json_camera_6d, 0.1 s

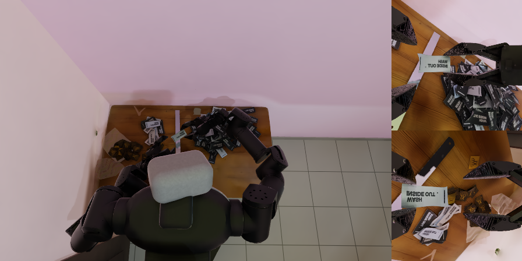R -66 14 1222, -75 32 58, -50 -85 -18, 38. L -133 65 1174, 42 -41 81, 50 85 17, 62. Camera 1268, 1 -31 -95
{"right": {"position": [-0.066, 0.014, 1.222], "rotation": [-0.432, 0.424, -0.796, -0.500, -0.847, -0.180], "gripper": 0.038}, "left": {"position": [-0.133, 0.065, 1.174], "rotation": [0.762, -0.330, -0.557, 0.496, 0.851, 0.174], "gripper": 0.062}}

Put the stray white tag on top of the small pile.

{"right": {"position": [-0.065, 0.014, 1.223], "rotation": [-0.435, 0.423, -0.795, -0.499, -0.848, -0.178], "gripper": 0.028}, "left": {"position": [-0.134, 0.065, 1.174], "rotation": [0.763, -0.329, -0.557, 0.495, 0.851, 0.175], "gripper": 0.062}}
